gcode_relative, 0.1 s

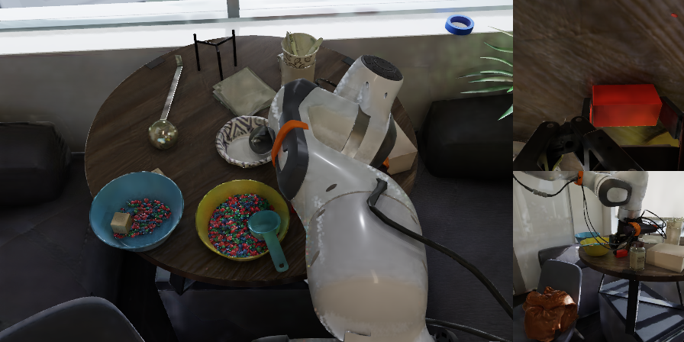R 582 -348 21, 15 25 -96, -83 55 1, 67. Camera 144 -2 779, 55 -31 -78, -50 -87 -1

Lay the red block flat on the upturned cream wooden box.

G91 G1 X0.0 Y0.0 Z0.0 A0.0 B0.0 C0.0 S26.5
